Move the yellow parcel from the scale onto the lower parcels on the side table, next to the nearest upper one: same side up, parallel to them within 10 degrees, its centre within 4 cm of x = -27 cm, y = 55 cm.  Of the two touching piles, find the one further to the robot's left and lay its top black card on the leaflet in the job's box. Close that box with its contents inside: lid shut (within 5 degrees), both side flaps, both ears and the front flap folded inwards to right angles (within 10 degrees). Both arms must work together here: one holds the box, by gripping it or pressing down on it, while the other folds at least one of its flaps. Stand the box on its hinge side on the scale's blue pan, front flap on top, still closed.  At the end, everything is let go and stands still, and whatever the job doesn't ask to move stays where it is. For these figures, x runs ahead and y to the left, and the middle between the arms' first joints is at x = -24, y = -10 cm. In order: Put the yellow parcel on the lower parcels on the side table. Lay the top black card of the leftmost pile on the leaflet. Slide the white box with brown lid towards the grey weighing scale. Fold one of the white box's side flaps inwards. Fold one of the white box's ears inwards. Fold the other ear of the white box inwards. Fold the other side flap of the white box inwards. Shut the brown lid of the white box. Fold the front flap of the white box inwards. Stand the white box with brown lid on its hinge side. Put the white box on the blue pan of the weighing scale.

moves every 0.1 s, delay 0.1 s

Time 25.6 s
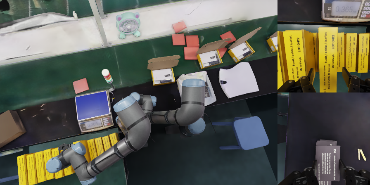C576 R495856307498600497467502594051 L395804209500600500597499525067

R501491503
R500495502
R500497502
R499497501
R499498501
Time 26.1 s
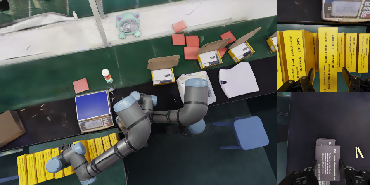C576 R495854308498600497467502595051 L395804209500600500597499525067

hold
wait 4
R503501506
R511501524501501501490
R524500551502503502490
R542500581504504502490
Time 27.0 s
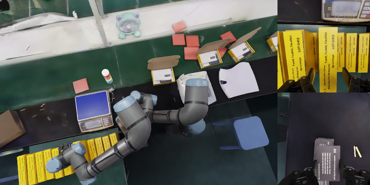C576 R496854311497600497468502595051 L395804209500600500597499525067

R563500608505506502490
R555500591505505502490
R574500602506506501490
R592499608507507501490
R578499586505506501490
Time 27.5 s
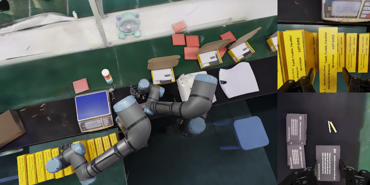C576 R513854340495600503473496596051 L395804209500600500597499525067

R597499591506507500490
R611499589507507499490
R591499569505506499490
R602499566506506498490
R602499557505506498490
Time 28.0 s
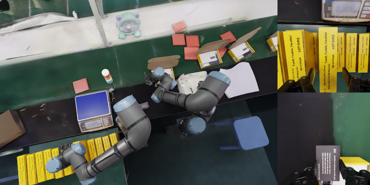C576 R542853366495599509480490597051 L395804209500600500597499525067

R599499549505505498490
R583499538504504498490
R558499524503503498490
R535499514
R519500507
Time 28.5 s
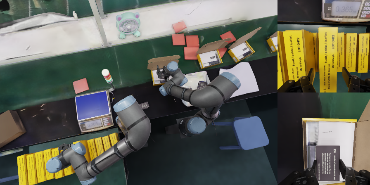C576 R566853378497599513484486598051 L395804209500600500597499525067

R509500503
R505500501
R503500500
hold
hold
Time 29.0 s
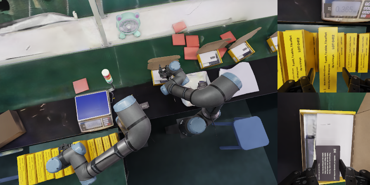C576 R568853379498599514485486598051 L395804209500600500597499525067

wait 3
R498506503
R497511506
R497513507
R498517508
R498519508
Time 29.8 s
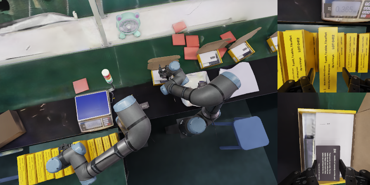C576 R568855380498599514485486598051 L395804209500600500597499525067

R499518506
R499514505
R499510503
R499506502500500500514
R499503501500500500514
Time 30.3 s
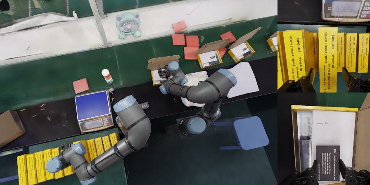C576 R568859382498599514485486598051 L395804209500600500597499525067

R499502500500500500514
R499501500500500500514
R499501500500500500514
hold
hold
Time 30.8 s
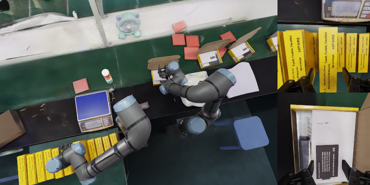C576 R568860382498599514485486598065 L395804209500600500597499525067

hold
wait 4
R500494500 L500500500500500500460
R500489499 L500500500500500500460
R498485497499500501460 L500500500500500500460
R496483495499500503460
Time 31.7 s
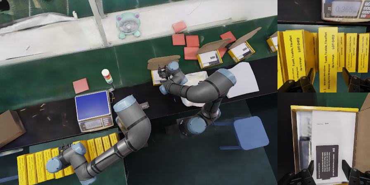C576 R567859382498599514485486598065 L395804209500600500597499525060

R493485491497500506460 L500500500500500500460
R490488487496500510490 L500500500500500500460
R489492484495500512466 L500500500500500500470
R488495482494499513481 L500500500500500500472
R486497481494499514500 L500500500500500500476
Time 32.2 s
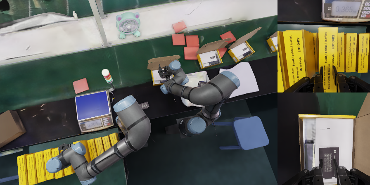C576 R565855378490599510486488598025 L395804209500600500597499525013

R487498483495499512500 L500500500500500500486
R487499482495499513500
R487499482495499513500
R486500481494499513500
R487500482495499512500
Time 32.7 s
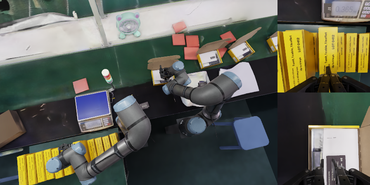C576 R560854373477597505486492599021 L395804209500600500597499525000

R487501482494499512500
R487501481494499512500
R486501480494499513500
R488500482495499512500
R488501482495499512500
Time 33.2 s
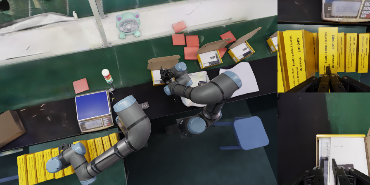C576 R556855368465594499485496599021 L395804209500600500597499525000

R488502483495499512500
R489505484495499512500
R489508484495499512500
R491512487496500509500
R494515490497500506500
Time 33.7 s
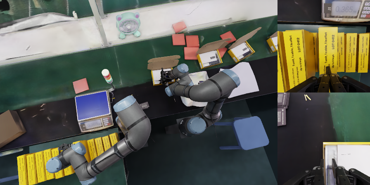C576 R552856363454588494485499599021 L395804209500600500597499525000

R496518493498500504500
R498520496
R499516497
R500511498
R501506499500500500478
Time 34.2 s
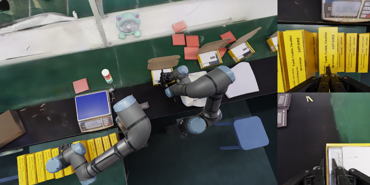C576 R551861361451587493485500599021 L395804209500600500597499525000

R501503499500500500478
R501502499500500500478
hold
R501501499500500500488
hold
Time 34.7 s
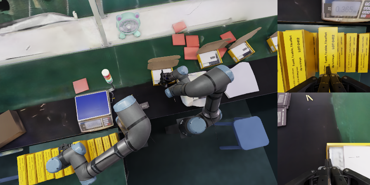C576 R551862361451587493485499599004 L395804209500600500597499525000

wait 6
R501497500
R501493500
R495493501
R488493502
R481495503500499500496
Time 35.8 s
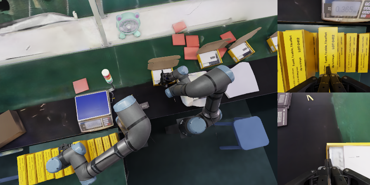C576 R551861361451587492485500599004 L395804209500600500597499525000

R476496504
R474497504500498500496
R474498504500497500496
R474498504
R475498504
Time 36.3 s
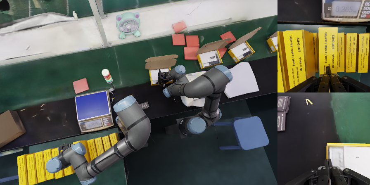C576 R545860362451587491483501599004 L395804209500600500597499525000

R475498504501498501496
R474499503
R474499503501498501496
R473499504500497501496
R473498504
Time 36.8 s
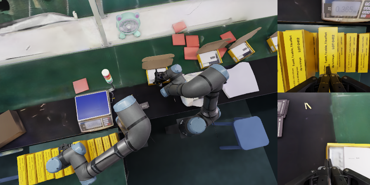C576 R538860362451587491481500598004 L395804209500600500597499525000

R473498504
R473498503500497500496
R474498503
R474499503
R474499503501498500496
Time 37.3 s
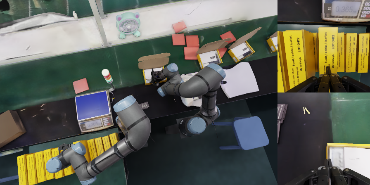C576 R530860363452587489479500598004 L395804209500600500597499525000

R473499503
R473499503500498501496
R473499503500497501496
R473498504
R473498503
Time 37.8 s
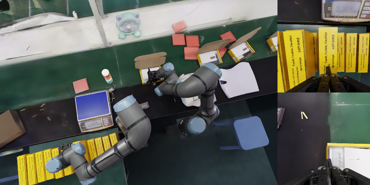C576 R523860364452587488477500597004 L395804209500600500597499525000

R474498503500498500496
R474498503500498500496
R474499503
R473499503501497500496
R473499503
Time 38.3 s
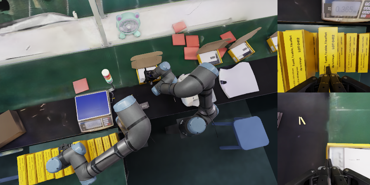C576 R516860365452587487475501597004 L395804209500600500597499525000

R473498503
R473498503500497501496
R473498503
R474498503
R474498503500498501496
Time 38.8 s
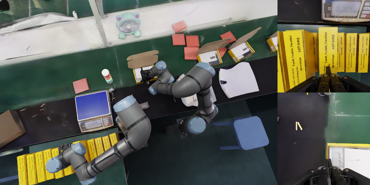C576 R509860366452587486472500596004 L395804209500600500597499525000

R474498503
R473499503500497500496
R473499503
R473499503
R473499503500497500496
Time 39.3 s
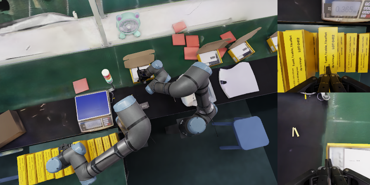C576 R502860367453587485470500595004 L395804209500600500597499525000

R473498503
R474498503
R474498503500498501496
R474498503501498501496
R473499503501498501496
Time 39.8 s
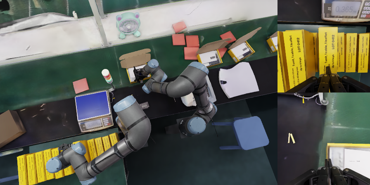C576 R494860368453587484468501595004 L395804209500600500597499525000

R473498503501497500496
R473499503
R473498503
R473498503500497500496
R474498503
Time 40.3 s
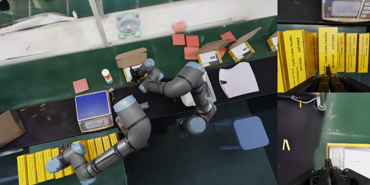C576 R487860369454587483466500594004 L395804209500600500597499525000

R474498503
R474499502500498501496
R473499502
R473498502500498501496
R473498502500497501496
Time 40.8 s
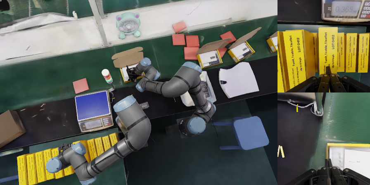C576 R481860369454587482464500593004 L395804209500600500597499525000

R472498502
R472498502
R474498502500497500496
R474498502
R474498503
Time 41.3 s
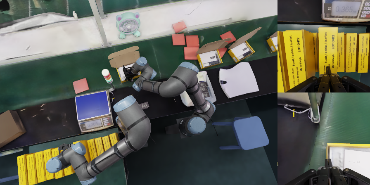C576 R473860370454587481462500593004 L395804209500600500597499525000

R473498503500497501496
R473498503
R473499503
R473498502500497501496
R473498502
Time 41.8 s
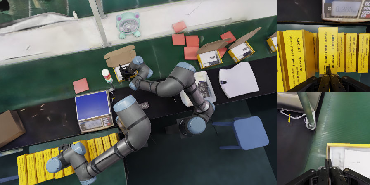C576 R466860371455587480460500592004 L395804209500600500597499525000

R474498502
R474498502500497500496
R476498502
R477498502
R479498501
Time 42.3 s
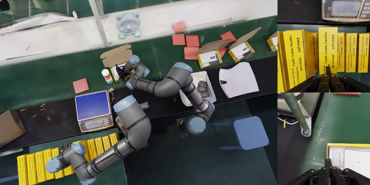C576 R459860372455587479458500591004 L395804209500600500597499525000

R480498501
R482498501500498501496
R483499501
R485499501
R486498501
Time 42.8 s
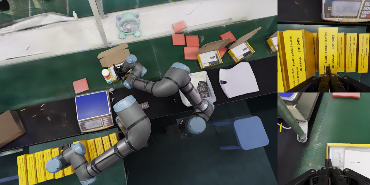C576 R454861373455587478457500590004 L395804209500600500597499525000

R487498500
R488498500
R489498500
R490498500500499500496
R491498500
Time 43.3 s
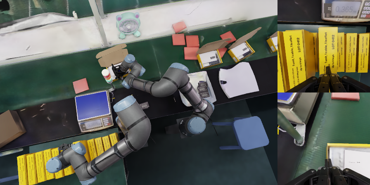C576 R451861373455587478456500590004 L395804209500600500597499525000

R491498500
R492498500
R492498500
R493498500
R493498500
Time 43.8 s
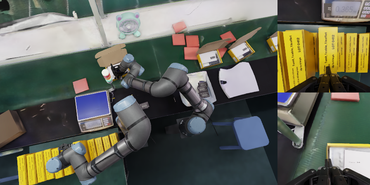C576 R449860373456587477456501590004 L395804209500600500597499525000

R493499500501499501496
R494499500
R495500499
R496500499
R496501499
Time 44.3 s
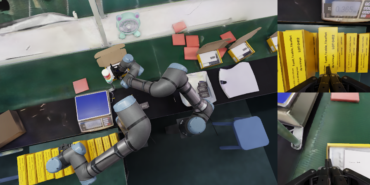C576 R448861373456587478455500589004 L395804209500600500597499525000

R497501499
R497502500
R497501500
R497501500
R497500500
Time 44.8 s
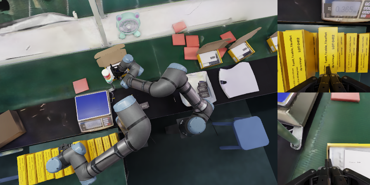C576 R448862373456587478455500589004 L395804209500600500597499525000

R497499500
R498499500
R498499499
R498499499
R498499499
R498499499
R498499499
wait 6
L500495502
L500489505
L499484507
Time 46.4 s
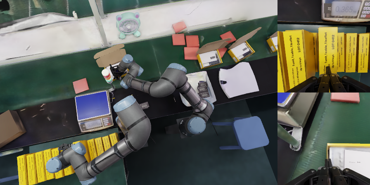C576 R447861373455587478455499589004 L395804210501600500597499525000

L498481507
L498485505
L499490504
L499494502
L499496501
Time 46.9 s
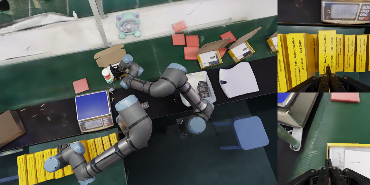C576 R447861373455587478455499589004 L395800211501600501597499525000

L499498501
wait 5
L496500504501501500500
L483502518504505500500
L465505540508511500500
L444510570513519500500
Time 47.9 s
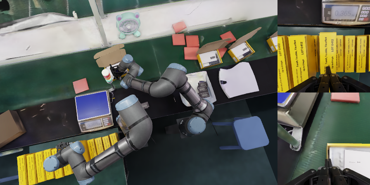C576 R447861373455587478455500589004 L393799214500600502597499523000

L426515605518526500500
L438514591515523500500
L432519621518527499500
L452515593514520499500
L447522629518526498500
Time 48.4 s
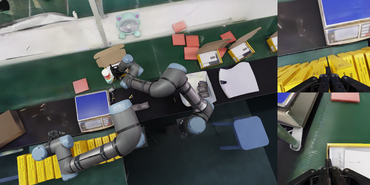C576 R447861373455587478455500589004 L373803242503598518600498498000

L462518602514520498500
L461526644518526496500
L473521615514520497500
L478531658518527495500
L487525625514521496500
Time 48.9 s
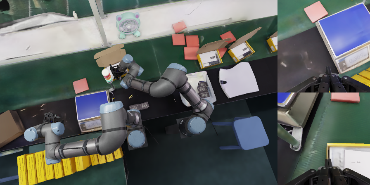C576 R447861373455587478455500589004 L361809278511594532597497474000

L498535667518527493500
L503528630514521494500
L519539669518526491500
L519531630514520493500
L517524597510514494500
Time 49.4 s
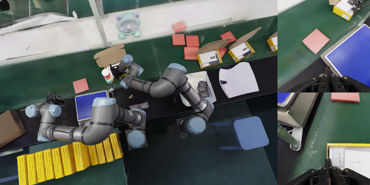C576 R447861373455587478455500589004 L361819323526586543587498451000

L535533625512518492500
L530526597509514494500
L553538637513520491500
L545531608510516493500
L566540631512519490500
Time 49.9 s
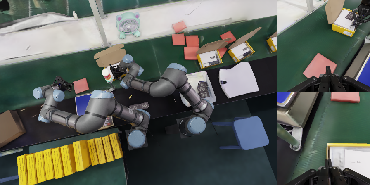C576 R447861373455587478455500589004 L369826353538580547578498438000

L554531599509515492500
L571537612510517490500
L556529583508513493500
L567533589508514492500
L568532582507513492500
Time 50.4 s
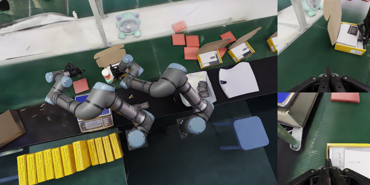C576 R447861373455587478455500589004 L389836389554570547566499425000

L560528569506511493500
L545521549504508495500
L528513530503505497500
L515508515501502498500
L507505507
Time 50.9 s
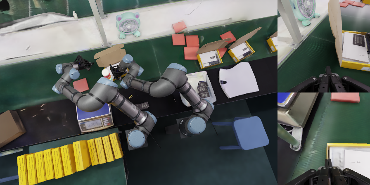C576 R447861373455587478455500589004 L403843405562565545559500419000

L503503503
L502503501
L501502500
hold
hold
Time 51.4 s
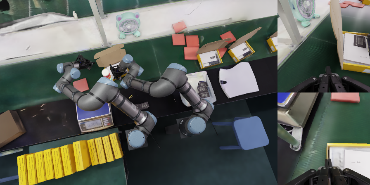C576 R447861373455587478455500589004 L404843406562564545558499419000

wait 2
L505504501
L509507502
L513510504
L515510505
L516509503
L517507501
L516503495
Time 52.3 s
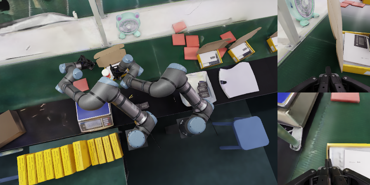C576 R447861373455587478455500589004 L408847407562564544559499419000

L516498490
L515495486
L515493484
L514492482
L510492485
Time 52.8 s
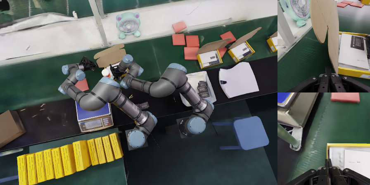C576 R447861373455587478455500589004 L413847403563564544559499419000

L512492488
L515493490
L518493492
L517493493
L519494497
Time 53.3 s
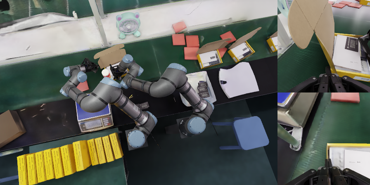C576 R447861373455587478455500589004 L417845400562564544559499419000

L520495500
L520495502
L515496503
L510496502
L505497502
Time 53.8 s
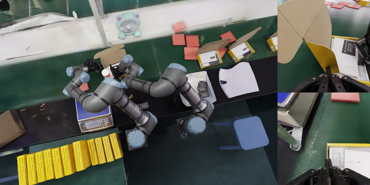C576 R447861373455587478455500589004 L422845400562564544559499419000

L503497501
R500500500500500500518 L495498500
R500500500500500500518 L489498499
R500500500500500500518 L483498498
R500500500500500500518 L480499498
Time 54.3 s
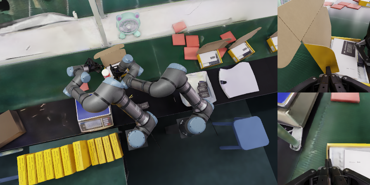C576 R447861373455587478455500589009 L422844400562564545559499419000

R501494501500500500512 L480500502
R501488501 L479500506
R501482502 L479500509
R501480502 L481500510
R503481506499500500478 L482500512
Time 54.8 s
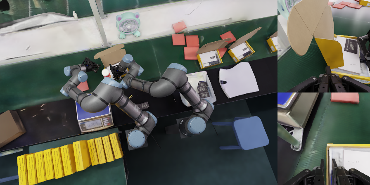C576 R448859373455587478455500589021 L416844401562564545559499419000

R505482510499501501478 L483499514
R507483514499501502478 L482499515
R509484516 L482499517
R510484517499502502487 L483498518
R508487514 L486499515
